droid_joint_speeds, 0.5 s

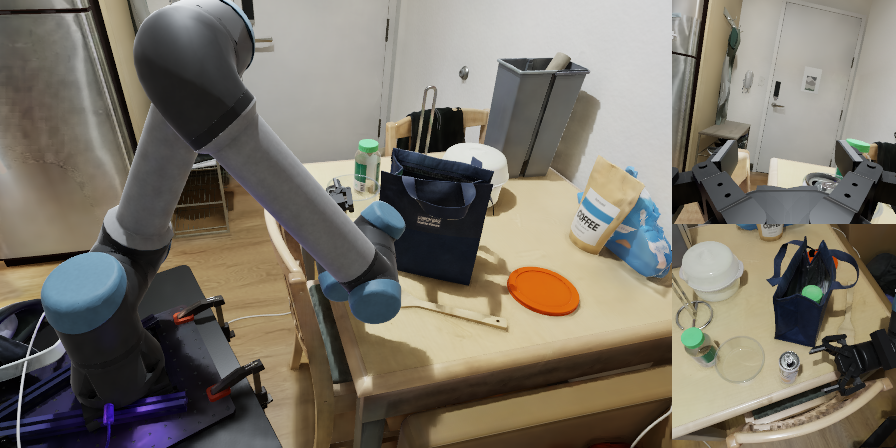R joints -215 -62 113 -17 -16 -225, 485 117 190, 36 92 15, 90 -39 19, 85. Camera 55 -607 675, 46 68 -57, 84 -55 2

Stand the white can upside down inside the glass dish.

[0.04, 0.35, -0.13, 0.67, 0.59, -0.64, 0.00]
